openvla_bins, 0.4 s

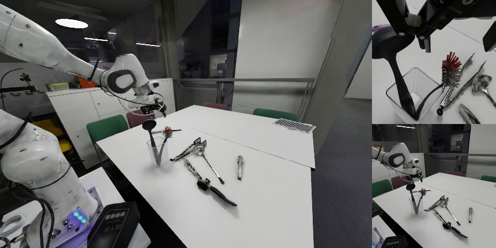R -161 -38 717, 29 74 61, 95 -17 -25, 74. Camera 586, -6 -91 -41

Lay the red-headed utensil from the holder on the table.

140 156 151 129 130 128 216
